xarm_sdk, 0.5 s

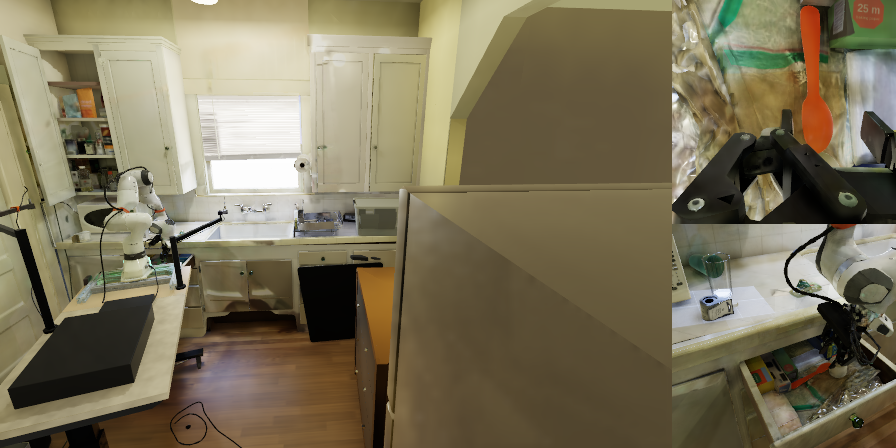R 371 -89 82, 24 27 -93, 94 -30 16, 52. Camera -2189 -565 1070, 90 -33 -30, -35 -94 0
arm.set_servo_cartesian([370.9, -89.1, 82.0, 170.2, -19.1, 75.6])
arm.set_gripper_position(531)

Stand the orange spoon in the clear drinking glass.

arm.set_servo_cartesian([372.4, -91.5, 79.7, 170.7, -19.0, 74.9])
arm.set_gripper_position(527)
